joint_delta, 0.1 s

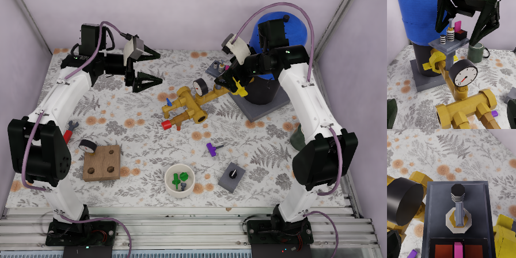R joints 13 101 104 -55 -29 -34, 419 -130 286, 42 58 -69, 82 -57 3, 92. L joints -10 104 92 -27 70 36, 403 76 312, 11 -97 -22, -99 -12 1, 92. Camera -161 4 956, 49 -4 -87, -1 -100 4

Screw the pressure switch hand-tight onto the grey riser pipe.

R516508497515517514501 L500500500500500500501
